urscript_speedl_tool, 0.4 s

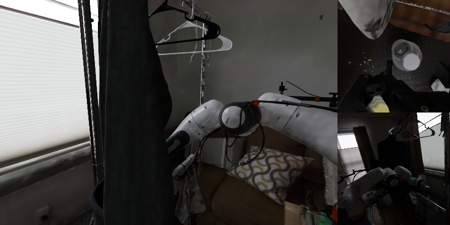R -88 614 725, 17 98 -6, -37 0 -93, 63. Camera 838, 0 19 98, 100 0 0

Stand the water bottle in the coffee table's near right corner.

speedl(in_tool([-0.009, 0.000, 0.042, 0.00, 0.00, 0.00]), a=5)
rq_move(66)
